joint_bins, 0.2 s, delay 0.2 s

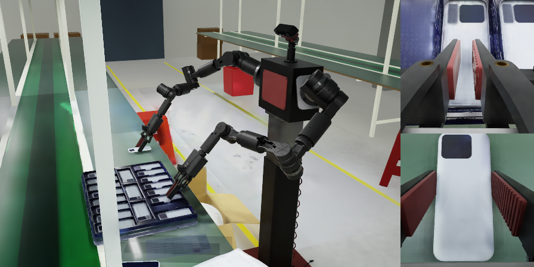R joints -76 42 82 -102 40 69 44, 647 -394 24, 58 1 -82, 0 -100 -1, 54. L joints 42 67 -37 -89 -16 76 -77, 641 250 56, 65 -1 -76, -1 -100 1, 12. Camera 1025 1675 871, -32 -88 -34, -94 34 0

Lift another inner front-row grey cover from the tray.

128 128 128 128 127 127 128 194 128 128 128 128 128 128 129 109
